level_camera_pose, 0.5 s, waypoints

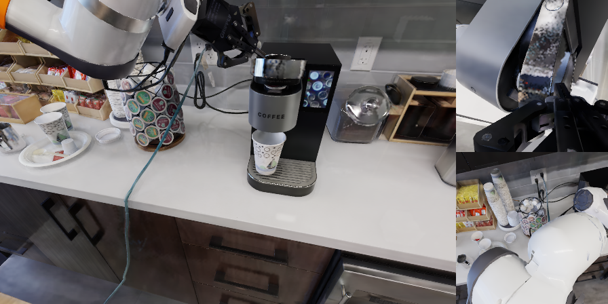R 66 122 494, 76 57 31, 45 -81 38, 0. Camera 483, -2 60 80, 100 3 0
R517531373576557531545419538000

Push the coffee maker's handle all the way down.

R514531372576558530546420538000
